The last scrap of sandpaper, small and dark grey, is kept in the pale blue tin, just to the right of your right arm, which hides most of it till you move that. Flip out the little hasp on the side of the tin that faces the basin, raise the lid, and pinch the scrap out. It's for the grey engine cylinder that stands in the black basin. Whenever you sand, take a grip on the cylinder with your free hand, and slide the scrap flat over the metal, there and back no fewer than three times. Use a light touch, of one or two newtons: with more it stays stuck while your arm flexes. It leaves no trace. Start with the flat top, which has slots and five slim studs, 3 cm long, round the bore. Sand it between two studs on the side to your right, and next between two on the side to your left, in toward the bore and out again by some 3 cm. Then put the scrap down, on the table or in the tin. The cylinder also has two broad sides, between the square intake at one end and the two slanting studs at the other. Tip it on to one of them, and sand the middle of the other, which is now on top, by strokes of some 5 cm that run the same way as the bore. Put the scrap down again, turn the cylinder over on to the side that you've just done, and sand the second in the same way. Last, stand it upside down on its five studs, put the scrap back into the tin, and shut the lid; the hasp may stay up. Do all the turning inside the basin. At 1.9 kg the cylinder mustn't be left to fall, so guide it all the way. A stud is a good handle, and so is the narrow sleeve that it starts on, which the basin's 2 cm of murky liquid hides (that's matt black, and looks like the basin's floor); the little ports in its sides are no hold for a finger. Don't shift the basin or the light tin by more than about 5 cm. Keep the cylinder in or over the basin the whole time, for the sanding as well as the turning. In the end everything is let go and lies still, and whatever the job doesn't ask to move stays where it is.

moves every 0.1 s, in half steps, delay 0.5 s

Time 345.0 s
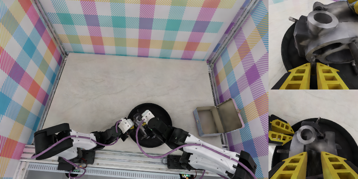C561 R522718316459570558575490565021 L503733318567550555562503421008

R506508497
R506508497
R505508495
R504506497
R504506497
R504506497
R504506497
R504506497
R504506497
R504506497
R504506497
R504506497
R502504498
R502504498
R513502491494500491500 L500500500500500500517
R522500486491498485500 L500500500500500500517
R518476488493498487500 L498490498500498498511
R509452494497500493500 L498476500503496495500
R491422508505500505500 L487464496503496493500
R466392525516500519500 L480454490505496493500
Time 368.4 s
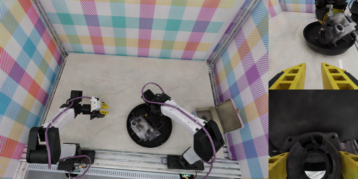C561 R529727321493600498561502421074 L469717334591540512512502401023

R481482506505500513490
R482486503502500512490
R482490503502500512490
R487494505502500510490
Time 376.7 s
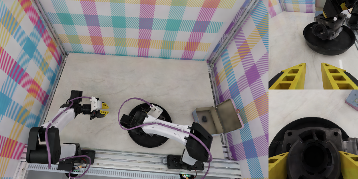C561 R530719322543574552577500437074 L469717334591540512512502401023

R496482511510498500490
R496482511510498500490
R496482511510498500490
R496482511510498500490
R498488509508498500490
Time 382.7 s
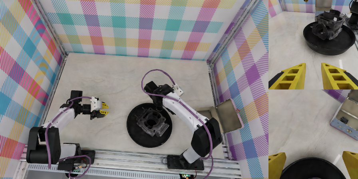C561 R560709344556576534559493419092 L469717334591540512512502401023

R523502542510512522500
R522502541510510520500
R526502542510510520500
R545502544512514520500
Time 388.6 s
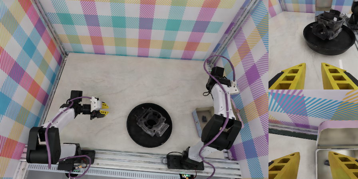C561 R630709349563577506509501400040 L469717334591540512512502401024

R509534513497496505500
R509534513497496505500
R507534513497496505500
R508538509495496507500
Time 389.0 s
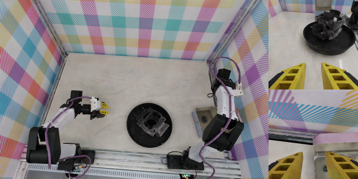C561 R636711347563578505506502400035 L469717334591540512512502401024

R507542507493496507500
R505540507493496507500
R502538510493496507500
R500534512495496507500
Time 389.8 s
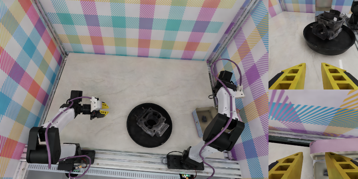C561 R638713346563578505505502400035 L469717334591540512512502401024

R500510508
R499500504
hold
hold
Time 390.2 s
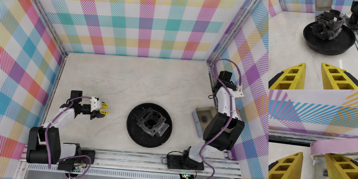C561 R638715346562578504506501400035 L469717334591540512512502401024

hold
hold
R500500498500500500495
R500500498500500500495
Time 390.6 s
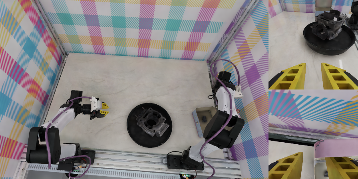C561 R638718348560580505507500400035 L469717334591540512512502401024

R500498498500500500490
R500498500500500500490
R500498500500500500490
R500498500500500500490
R500498500500500500490
R500498500500500500492
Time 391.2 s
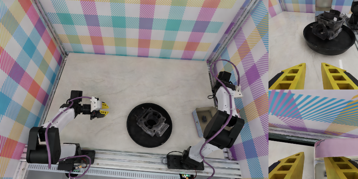C561 R638718348560580505507500400029 L469717334591540512512502401024

R500498500500500500495
R500498500500500500495
hold
hold
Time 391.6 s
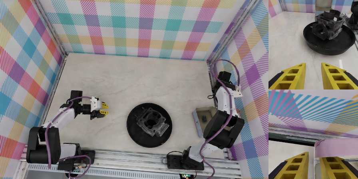C561 R638718348560580505507500400013 L469717334591540512512502401024

hold
hold
hold
hold
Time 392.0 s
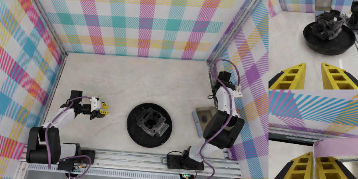C561 R638718348560580505507500400002 L469717334591540512512502401024

R504490501502504489500
R507484503504506479500
R502478502506506468500
R500474500508508460500
R491470498509508453500
R489466496510510449500
R483466495512510445500
R478466494513510442500
R472470493515508442500
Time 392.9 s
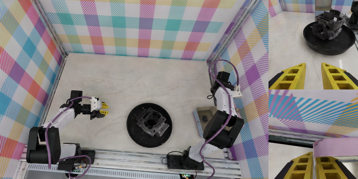C561 R638717348565576505507500400002 L469717334591540512512502401024

R470472494515508442500
R470478494514506448500
R472482493512506455500
R480482494510504466500
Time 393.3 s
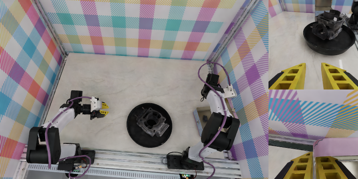C561 R635717348579561506508500400002 L469717334591540512512502401024

R483484495508504470500
R485488495507504472500
R485488495505504475500
R489492494502504477500
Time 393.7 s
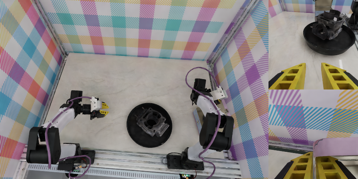C561 R630717348591540508508500400002 L469717334591540512512502401024

R491498494500504480500
R490502492499504482500
R488502492497504484500
R490500492498504488500
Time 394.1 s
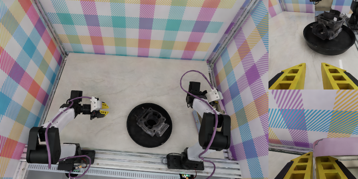C561 R627717347595530509509502400002 L469717334591540512512502401024

R493500493498504488500
R495500493498504490500
R494500491498504490500
R494500491496504491500
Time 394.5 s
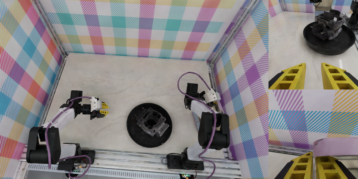C561 R626718347596525510510502400002 L469717334591540512512502401024

R494500491496504491500
R497500493497502493500
R498500492499502494500
R501498494
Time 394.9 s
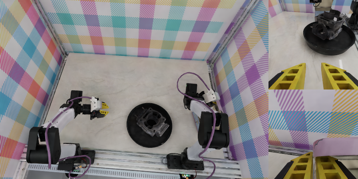C561 R626718347597524510509502400002 L469717334591540512512502401024

hold
hold
hold
R500498502498500500510
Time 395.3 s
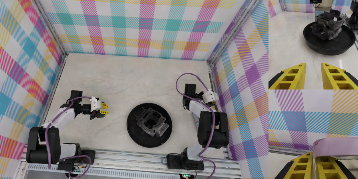C561 R625718347597521509509501400002 L469717334591540512512502401024

R500498500498500500510
R500500502498500500508
hold
R499502504
R499502504
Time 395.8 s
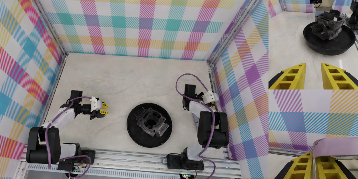C561 R625718346598520508508501400002 L469717334591540512512502401024

R491502504500496502500
R484502503502494502500
R468502502503488504500
R455504499503482504500
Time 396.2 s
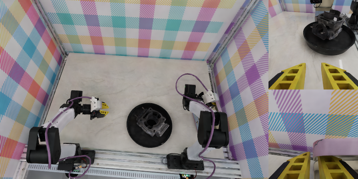C561 R625717346598519507508500400010 L469717334591540512512502401024

R462524483488482511500
R474538472477484519500
R478520480476486531500
R469504488478484543500
R458480496481482551500
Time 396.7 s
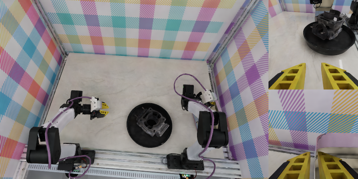C561 R622718347598519511512498401010 L469717334591540512512502401024

R449464502486482554500
R450460495484480554500
R455466488478478555500
R466464484477476558500
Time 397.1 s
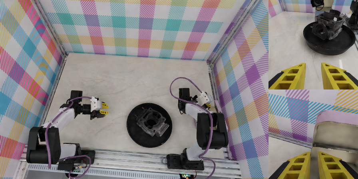C561 R618723344595527515519485403010 L469717334591540512512502401024

R479460484477472558500
R488452480478470555500
R490446478480466555500
R492442479484460552500
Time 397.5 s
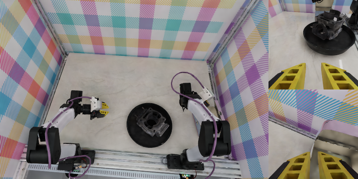C561 R612717345586548520531483407010 L469717334591540512512502401024

R494442481488456551500
R509452484490456551500
R517460491490454551500
R534466506500462541500
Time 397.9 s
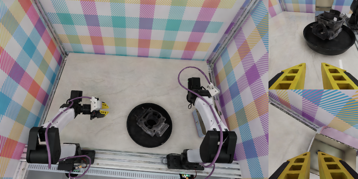C561 R610711344569569521545482413010 L469717334591540512512502401024

R543474520508468531500
R550482529515474524500
R537482532518478517500
R532502516513486516500
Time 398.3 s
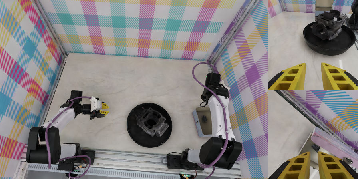C561 R615702340550584522560485421010 L469717334591540512512502401024

R527524503509494517500
R535544489505500517500
R529544492505502515500
R513534504507498513500
